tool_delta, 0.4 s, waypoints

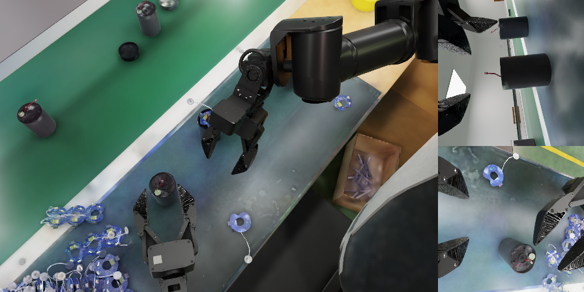R 5 706 259, -30 87 -39, -83 -3 56, 59. L -114 658 186, -21 14 97, -97 -12 -19, 59. Camera 792, 0 92 39, 100 0 0

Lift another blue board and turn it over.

R518404565514502484501 L500500500500500500501
